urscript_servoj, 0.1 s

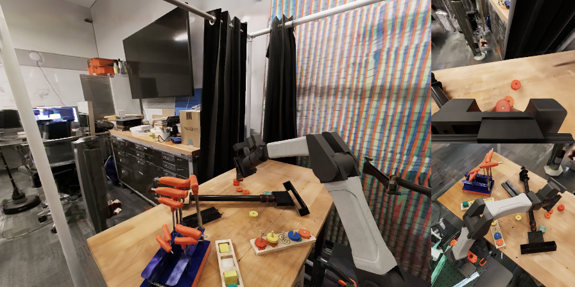R joints -21 121 102 -18 -9 -7, 543 -189 91, 79 -14 -60, -17 -99 1, 32. Camera 62 454 470, 69 -68 -24, -71 -71 -2
servoj([-0.3729, 2.1127, 1.7753, -0.3127, -0.1581, -0.1286])
rq_move(146)

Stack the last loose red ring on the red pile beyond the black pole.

servoj([-0.3879, 2.1883, 1.9066, -0.3571, -0.0700, -0.0513])
rq_move(183)
